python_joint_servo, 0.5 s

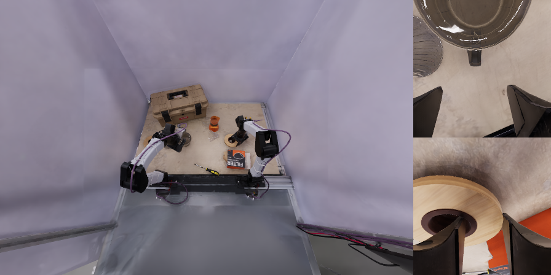R joints 10 106 69 -52 4 60, 302 -229 26, 2 -6 -100, -76 -64 3, 42. L joints -16 70 49 -46 7 14, 232 229 96, 33 -21 -92, -52 -86 1, 77. Camera -162 16 961, 48 -1 -88, 0 -100 1
right.servo_j([0.180, 1.854, 1.206, -0.908, 0.073, 1.048])
right.gripper.move(0.042)
left.servo_j([-0.272, 1.224, 0.855, -0.801, 0.114, 0.240])
left.gripper.move(0.077)

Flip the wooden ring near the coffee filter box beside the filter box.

right.servo_j([0.123, 1.676, 1.307, -0.974, -0.117, 0.985])
right.gripper.move(0.000)
left.servo_j([-0.200, 1.186, 1.056, -0.923, 0.319, 0.072])
